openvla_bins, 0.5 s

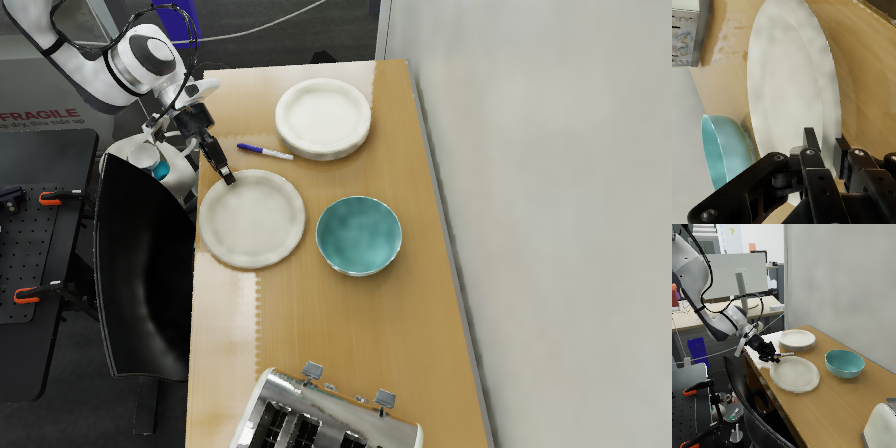R -233 -98 1044, 49 86 15, -29 0 96, 16. Camera 930, 1 -46 -89

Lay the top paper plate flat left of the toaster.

123 129 143 127 128 128 52
